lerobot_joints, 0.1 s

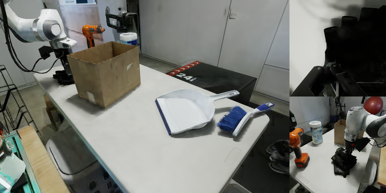R joints 34 10 7 -128 -4 139 53, 411 356 36, 1 0 -100, 18 98 1, 55. Camera 144 -595 438, 56 63 -54, 73 -68 -3
{"j1.pos": 33.8, "j2.pos": 9.8, "j3.pos": 7.1, "j4.pos": -128.3, "j5.pos": -3.6, "j6.pos": 139.3, "j7.pos": 53.3, "grip.pos": 62}

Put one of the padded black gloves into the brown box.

{"j1.pos": 33.6, "j2.pos": 6.1, "j3.pos": 7.4, "j4.pos": -127.9, "j5.pos": -2.8, "j6.pos": 134.8, "j7.pos": 52.6, "grip.pos": 16}
